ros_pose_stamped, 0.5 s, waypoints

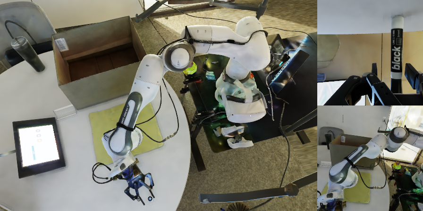R 543 481 81, -38 88 -29, -92 -40 0, 47. Camera 508 537 1062, -9 -45 -89, -98 20 0
pose: {position: {x: 0.5429, y: 0.4807, z: 0.0808}, orientation: {x: -0.673, y: 0.441, z: 0.495, w: 0.328}}
gripper: {position: 0.0473}

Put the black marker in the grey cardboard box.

pose: {position: {x: 0.5378, y: 0.4816, z: 0.0821}, orientation: {x: -0.671, y: 0.437, z: 0.503, w: 0.327}}
gripper: {position: 0.0479}
